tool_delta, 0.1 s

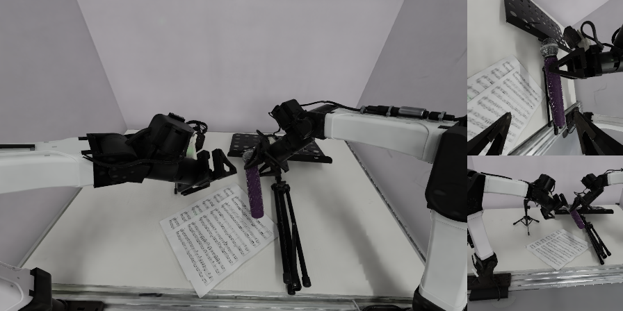R 65 428 426, -67 74 1, -74 -67 5, 41. L -32 377 349, 64 64 42, 74 -66 -13, 93. Camera 591, 1 66 75, 100 -2 0

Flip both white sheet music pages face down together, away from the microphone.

R509475467507500497459 L491466516515485512501
